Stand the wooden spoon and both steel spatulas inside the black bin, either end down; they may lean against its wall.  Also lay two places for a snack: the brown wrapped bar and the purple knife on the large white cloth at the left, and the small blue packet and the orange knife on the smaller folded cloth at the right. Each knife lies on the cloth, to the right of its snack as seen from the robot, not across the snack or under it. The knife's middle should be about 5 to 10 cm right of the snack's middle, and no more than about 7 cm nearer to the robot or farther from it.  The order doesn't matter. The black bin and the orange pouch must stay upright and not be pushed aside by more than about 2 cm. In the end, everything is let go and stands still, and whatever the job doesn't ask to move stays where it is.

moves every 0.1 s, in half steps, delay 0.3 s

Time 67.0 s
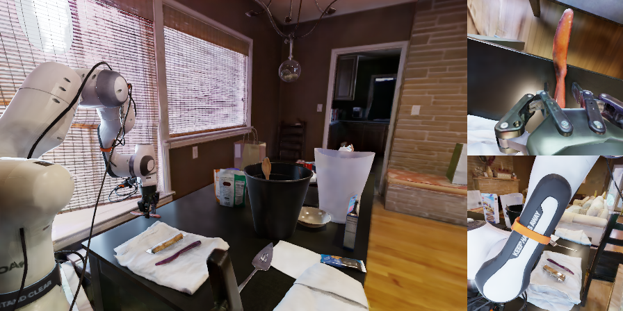C512 R399634508500600501530499596042e395490420

R496498488497498501477
R496498488497498501477
R496498488497500501477
R496498488
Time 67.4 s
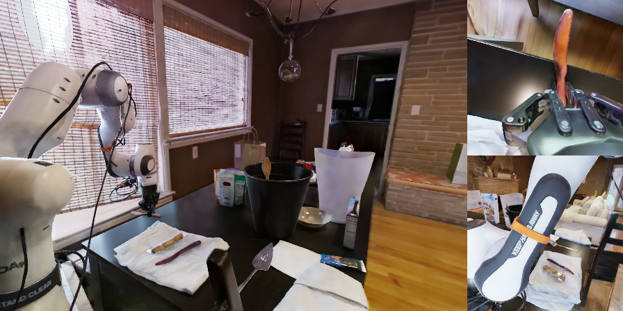C512 R399634509500600501530499596023e395490420

R496498488
R496498488
R496498488
R496498488
R496498488
R496498488
R496498488
R496498488
R496498488
R496498488
R496498488
R500476486
R502456482497498501490
R528424463497494501490
R555394450499490502490
R593386426501484503490
R621390404502480504490
R635410386502478504490
R635426379502478504490
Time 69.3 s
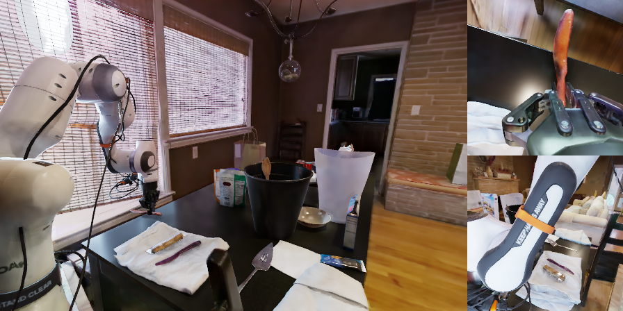C512 R403628505501600499526501597023e397485416

R628442377504478505490
R625450382504476505490
R626456388507476504490
R629460392508476503490
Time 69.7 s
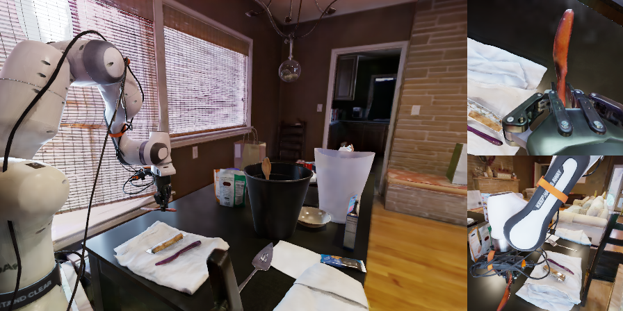C512 R427617487500600498513502599023e404475402

R631464396511476502490
R633466397511476502490
R636468399510476499490
R638470400510476499490
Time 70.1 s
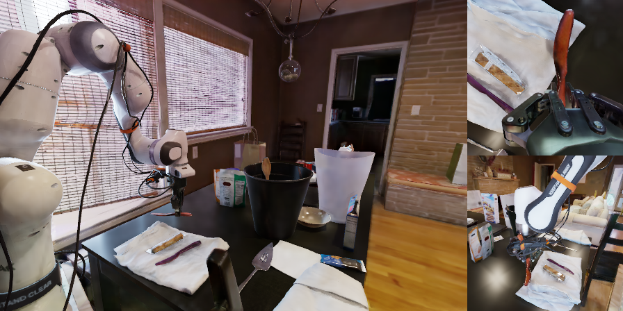C512 R447614468499600496500504600023e409470393

R639470403510476499490
R638472404510476499490
R640472404510476499490
R642472405508474498490
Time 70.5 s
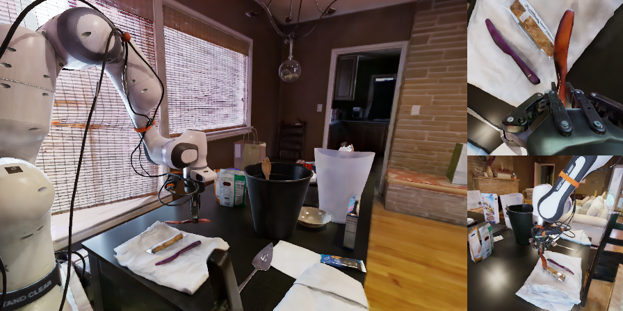C512 R465613453498600497488503599023e413468386

R645472407508474498490
R649474409507474500490
R650478410506476501490
R655486410504476500490
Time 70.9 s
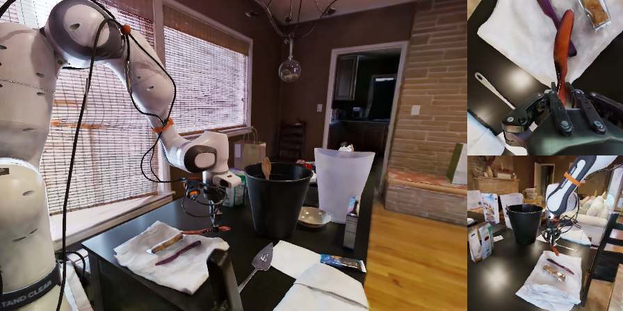C512 R488611433499600498473501596023e419468381

R658492410504476500490
R659496411504476500490
R662498410504474500490
R665498410504474500490
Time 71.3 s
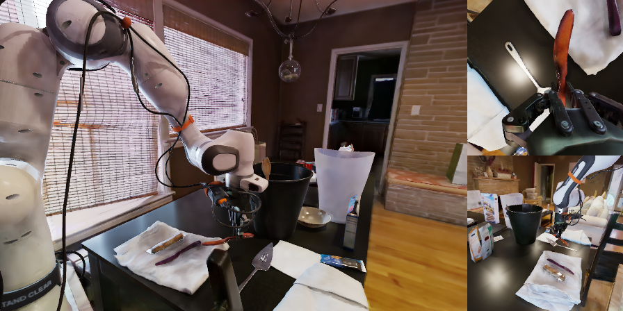C512 R507608416499600499461500592023e426470377

R665498410504474500490
R668500409506476499490
R669502407506476499490
R671502407506476499490
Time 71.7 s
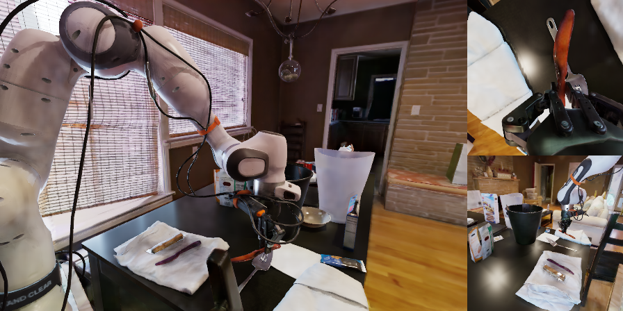C512 R525608401498600499450500587023e434474374

R670512408506476499490
R669522410507476500490
R648550430507478500490
R627572447507482500490
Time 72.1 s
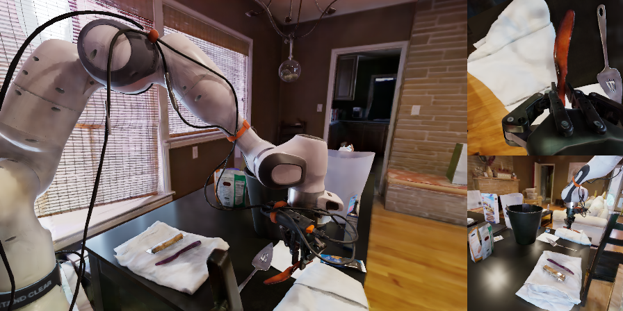C512 R548609382498600498438500579023e447485370

R595580477508488498490
R570576497507494497490
R551556508507498497490
R542534512508500495490
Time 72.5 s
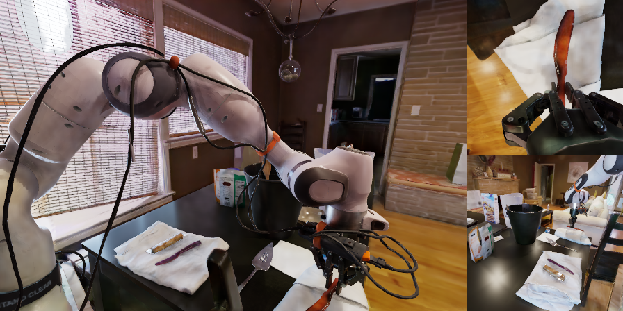C512 R562615370497600498432499573023e457496367

R538512512509500494490
R534498510509500494490
R530498509509502494490
R528498508508502495490
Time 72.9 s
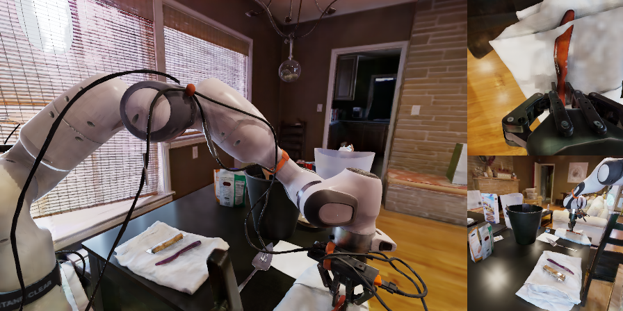C512 R566626370496600498430499571023e463506366

R526498507508502495522
R526498507508502495522
R522498507508502495522
R517498503505500496514
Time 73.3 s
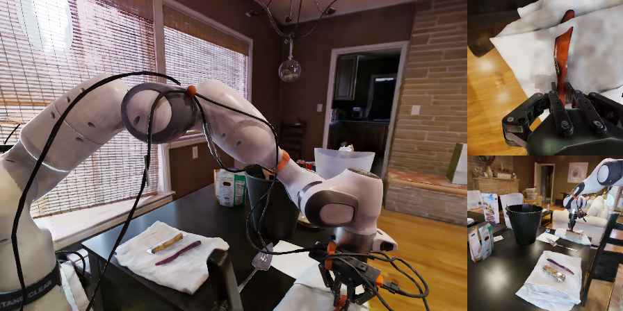C512 R567626370496600498430499571023e463507366

R511496502
R506496501
R502498501
R499498502
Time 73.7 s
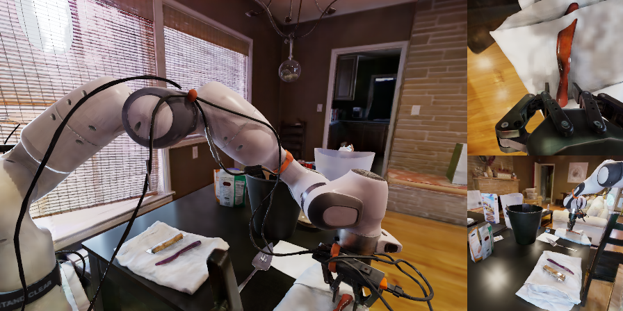C512 R570626370498600501430497571045e464508365

hold
hold
hold
R496500500
